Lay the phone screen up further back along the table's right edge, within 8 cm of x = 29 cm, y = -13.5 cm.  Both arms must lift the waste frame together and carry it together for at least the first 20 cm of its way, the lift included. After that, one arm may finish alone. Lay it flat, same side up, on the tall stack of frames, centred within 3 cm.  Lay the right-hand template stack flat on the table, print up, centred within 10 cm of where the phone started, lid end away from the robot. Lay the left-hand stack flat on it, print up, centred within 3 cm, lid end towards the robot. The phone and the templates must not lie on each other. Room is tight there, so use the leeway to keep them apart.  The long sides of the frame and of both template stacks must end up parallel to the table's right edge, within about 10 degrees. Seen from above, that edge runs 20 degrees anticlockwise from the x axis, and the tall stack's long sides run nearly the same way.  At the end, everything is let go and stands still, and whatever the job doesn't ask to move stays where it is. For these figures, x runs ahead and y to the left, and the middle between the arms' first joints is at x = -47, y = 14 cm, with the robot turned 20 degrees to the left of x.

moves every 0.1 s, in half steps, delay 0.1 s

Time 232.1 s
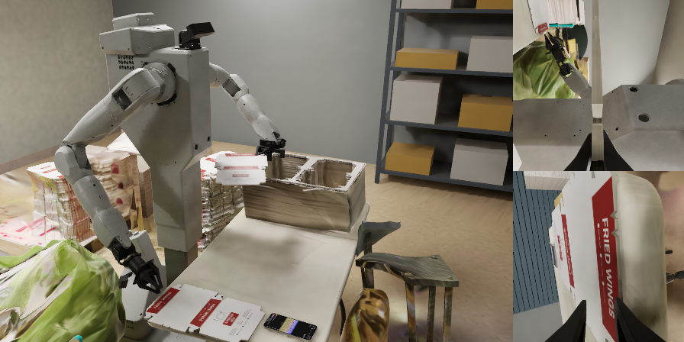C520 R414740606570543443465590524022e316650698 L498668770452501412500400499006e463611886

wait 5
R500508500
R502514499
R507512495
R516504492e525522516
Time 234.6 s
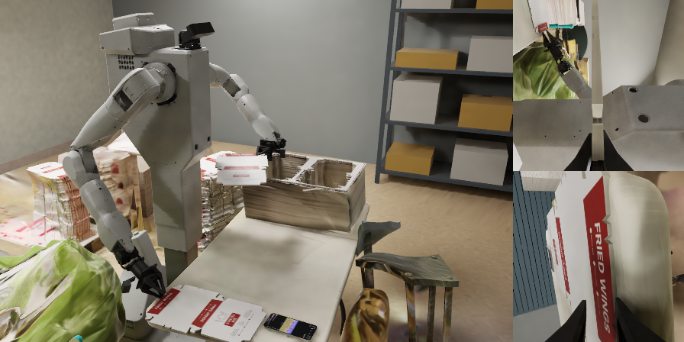C520 R417743603570543443465590525022e324656702 L499668770452501412500400499006e463611886

R506500494e517512513
R504500499
R503504508
R499502504
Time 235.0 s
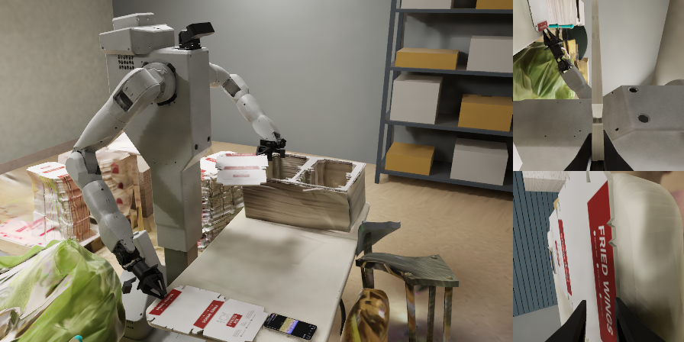C520 R418743601570543443465590525022e325657703 L499668770452501412500400499006e463611886

R499502504
R499502504
R499502504
R501502504
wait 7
R493492509
R485484516
R488466532492498490500
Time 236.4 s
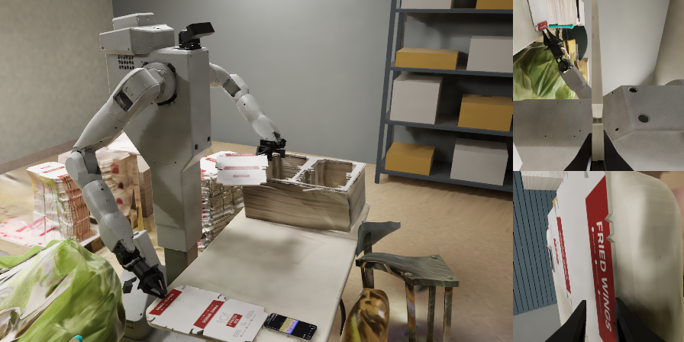C520 R418742603571544444464590525022e325656705 L499668770452501412500400499006e463611886

R494452543486496479500e497486556
R507448555484492474527e505490560
R514448561483492470527
R525454570483484472515
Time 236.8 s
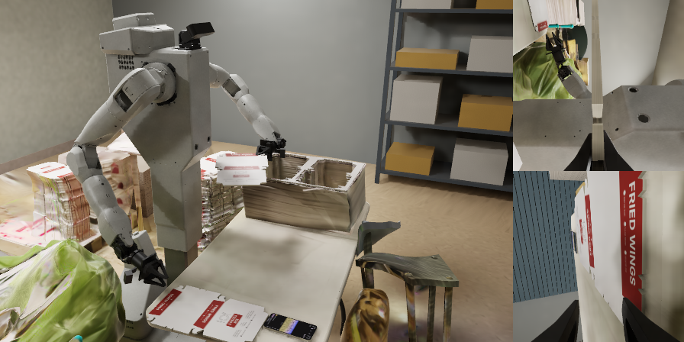C520 R420732615580524445480597514047e323653712 L499668770452501412500400499006e463611886

R531456574485478476500
R530458576487474477500
R532460578487472477500
R535458572489470481500
